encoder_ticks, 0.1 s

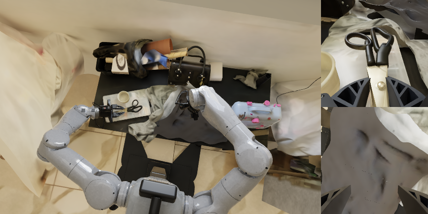R joints 31 -65 -40 -85 44 22 68, 454 -105 227, -2 5 -100, 94 34 0, 59. L joints 170 24 -112 -75 -81 -40 -48, 396 306 73, 34 -80 -50, -92 -38 -1, 25. Camera 191 17 1248, 23 5 -97, 20 -98 0
2401,1308,1591,1079,2543,2296,2820,59,3984,2323,770,1199,1130,1593,1507,25

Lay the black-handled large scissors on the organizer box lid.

2401,1308,1591,1080,2543,2296,2821,60,4031,2362,785,1231,1090,1553,1511,0
